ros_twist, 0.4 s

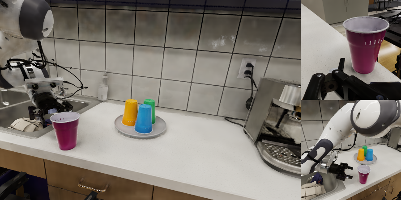R 429 162 207, -49 -84 -23, -86 50 0, 87. Camera -15 -265 476, 94 16 -29, 20 -98 9

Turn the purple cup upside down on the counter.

twist: {linear: {x: -0.038, y: -0.072, z: -0.041}, angular: {x: 0.00, y: 0.00, z: 0.00}}
gripper: {position: 0.087}
